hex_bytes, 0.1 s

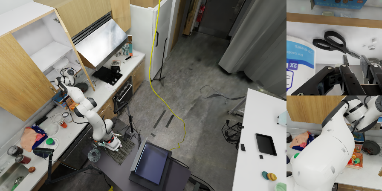R -992 1291 1155, -70 66 29, -38 0 -92, 27. Camera 1871, 0 81 58, 100 0 0

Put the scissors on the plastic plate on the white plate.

7FA7FF878800800800B14
